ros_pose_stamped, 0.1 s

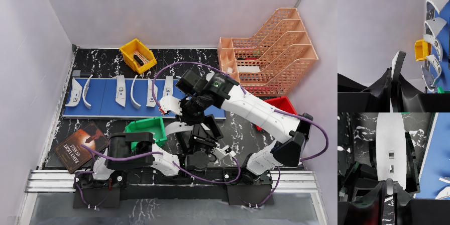R 160 -53 221, 2 38 -92, 99 10 6, 8. L 169 -90 177, 96 -27 0, 3 12 -99, 4. Camera -203 36 946, 49 -2 -87, -2 -100 1
right_pose: {position: {x: 0.1599, y: -0.0531, z: 0.2210}, orientation: {x: -0.654, y: -0.730, z: -0.151, w: 0.124}}
right_gripper: {position: 0.0084}
left_pose: {position: {x: 0.1693, y: -0.0904, z: 0.1771}, orientation: {x: -0.392, y: 0.589, z: -0.535, w: 0.462}}
left_gripper: {position: 0.0038}

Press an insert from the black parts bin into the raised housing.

right_pose: {position: {x: 0.1615, y: -0.0456, z: 0.2114}, orientation: {x: -0.657, y: -0.730, z: -0.139, w: 0.128}}
right_gripper: {position: 0.0000}
left_pose: {position: {x: 0.1693, y: -0.0904, z: 0.1770}, orientation: {x: -0.391, y: 0.589, z: -0.535, w: 0.462}}
left_gripper: {position: 0.0000}
